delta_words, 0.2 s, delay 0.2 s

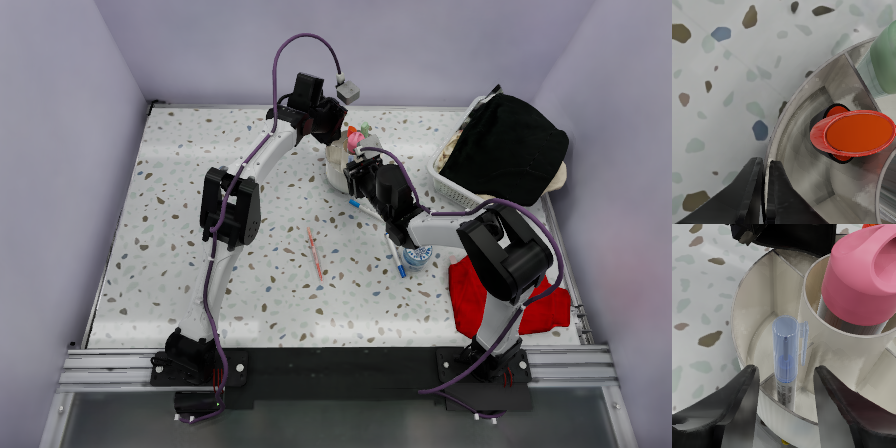R 60 821 593, -45 18 87, 88 -6 47, 30. L 26 850 723, 60 61 52, 65 0 -76, 4. Camera 945, 2 88 47, 100 -3 0

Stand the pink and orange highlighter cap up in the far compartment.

R right 10 up 54 near 19 tipaway 3 ccw 1 tipleft 3 open 1 L left 3 down 1 away 1 tipaway 0 close 4
